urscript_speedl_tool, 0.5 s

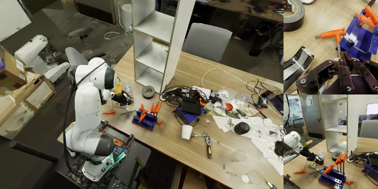R -99 1119 642, 76 64 -11, 5 -23 -97, 0. Camera 1236, 1 83 55, 100 -1 0

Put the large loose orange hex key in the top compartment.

speedl(in_tool([-0.001, -0.001, 0.001, -0.01, 0.00, -0.01]), a=5)
rq_move(255)
